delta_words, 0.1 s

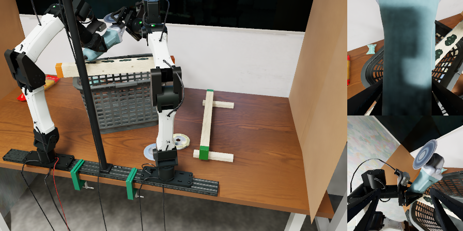R -210 341 1166, -81 7 58, 45 72 53, 94. L -319 464 1199, 35 76 55, 84 1 -55, 56. Camera 853, 0 56 83, 100 -1 0

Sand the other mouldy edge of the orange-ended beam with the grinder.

R right 6 up 9 near 6 tipnear 7 cw 2 tipleft 9 close 1 L right 27 up 62 near 26 tipaway 6 tipright 8 close 40
